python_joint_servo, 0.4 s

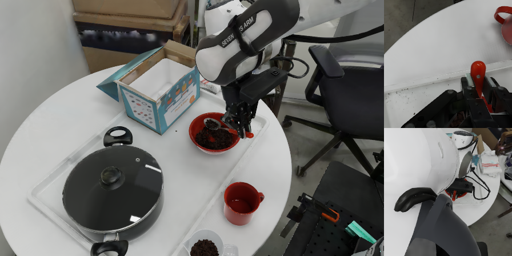R joints 11 13 -29 -130 3 122 -8, 415 -135 138, -35 7 -93, 20 98 0, 17. Camera 221 381 749, 39 -54 -74, -81 -58 0
arm.servo_j([0.199, 0.233, -0.501, -2.271, 0.056, 2.128, -0.143])
arm.gripper.move(0.017)

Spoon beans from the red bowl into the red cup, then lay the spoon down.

arm.servo_j([0.201, 0.224, -0.502, -2.268, 0.046, 2.113, -0.151])
arm.gripper.move(0.000)
